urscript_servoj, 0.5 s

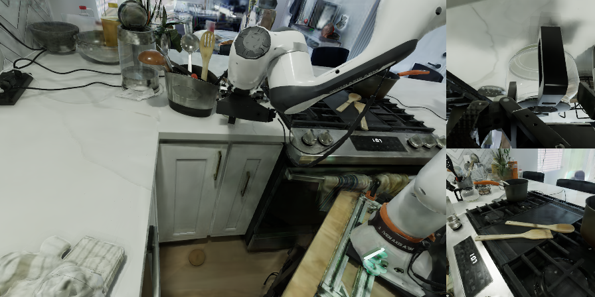R joints -16 1 33 -126 -57 126 108, 585 34 105, 36 -58 -73, 84 55 -2, 65. Camera 221 625 449, 43 -65 -63, -75 -64 15
servoj([-0.2835, 0.0173, 0.5789, -2.2069, -0.9862, 2.2008, 1.8918])
rq_move(58)

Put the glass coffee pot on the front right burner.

servoj([-0.2998, 0.0669, 0.5609, -2.1995, -1.0362, 2.2577, 1.9147])
rq_move(188)
